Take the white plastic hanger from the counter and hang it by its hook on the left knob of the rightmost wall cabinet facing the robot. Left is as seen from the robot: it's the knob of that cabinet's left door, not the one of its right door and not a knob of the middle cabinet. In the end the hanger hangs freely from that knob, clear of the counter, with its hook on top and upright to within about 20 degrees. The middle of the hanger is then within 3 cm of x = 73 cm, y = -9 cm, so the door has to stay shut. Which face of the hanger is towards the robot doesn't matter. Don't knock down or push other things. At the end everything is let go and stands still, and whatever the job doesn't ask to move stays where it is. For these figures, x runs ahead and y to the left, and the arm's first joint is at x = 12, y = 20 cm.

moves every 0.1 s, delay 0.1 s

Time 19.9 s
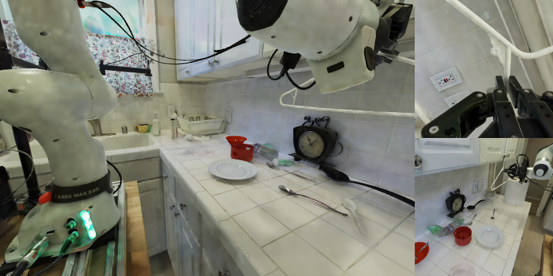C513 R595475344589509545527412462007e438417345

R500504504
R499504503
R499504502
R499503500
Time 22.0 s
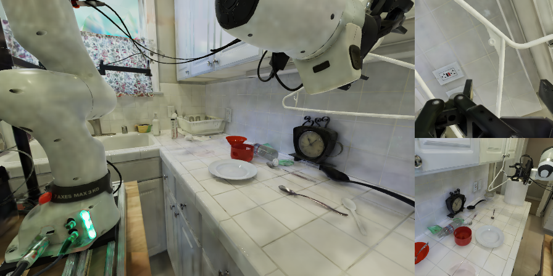C513 R587476340590509543527411464079e431416344

R460491493
R473493498
R483496502501497500500
R490498502
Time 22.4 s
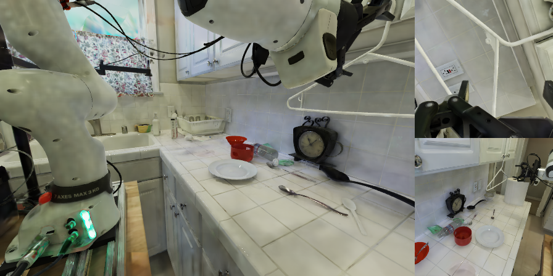C513 R577474337590509543526410464083e421415345

R494499502
R496499500
R496498500
R497498499
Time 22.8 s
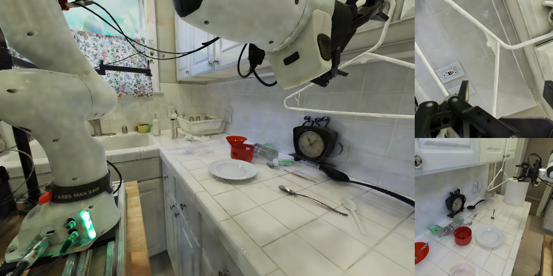C513 R576474337589509544526410464083e420416345

R498498500
hold
hold
hold
